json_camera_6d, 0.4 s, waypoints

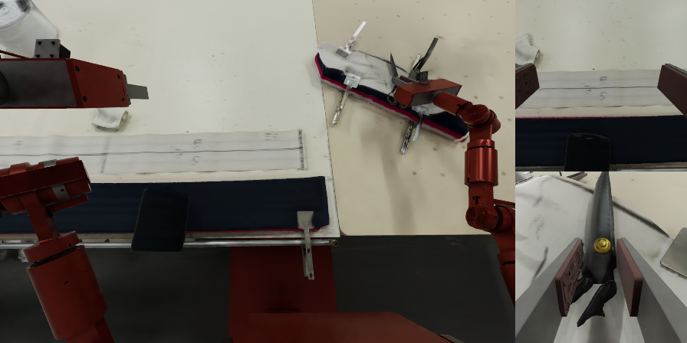R 523 -341 787, -18 -63 75, 98 -19 7, 25. L -243 -131 353, 1 -31 95, 100 0 -1, 94. Camera 716, 0 -30 -95
{"right": {"position": [0.523, -0.341, 0.787], "rotation": [-0.094, -0.751, -0.654, 0.980, -0.185, 0.072], "gripper": 0.025}, "left": {"position": [-0.243, -0.131, 0.353], "rotation": [-0.006, -0.951, -0.308, 1.000, -0.003, -0.012], "gripper": 0.094}}

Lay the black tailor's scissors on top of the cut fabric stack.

{"right": {"position": [0.521, -0.344, 0.792], "rotation": [-0.101, -0.757, -0.646, 0.980, -0.187, 0.065], "gripper": 0.000}, "left": {"position": [-0.242, -0.131, 0.353], "rotation": [-0.006, -0.952, -0.307, 1.000, -0.002, -0.013], "gripper": 0.094}}
